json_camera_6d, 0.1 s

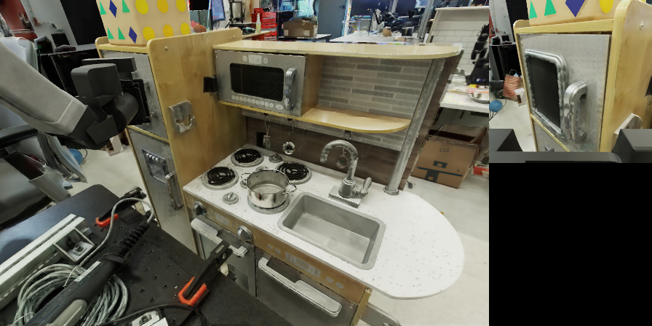R -280 -135 630, -16 -49 86, 99 -10 12, 35. Camera 580, -4 -84 -54
{"arm": {"position": [-0.280, -0.135, 0.630], "rotation": [-0.027, -0.865, -0.501, 0.987, -0.102, 0.123], "gripper": 0.035}}

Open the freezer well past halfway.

{"arm": {"position": [-0.284, -0.151, 0.651], "rotation": [-0.053, -0.841, -0.538, 0.966, -0.180, 0.186], "gripper": 0.036}}
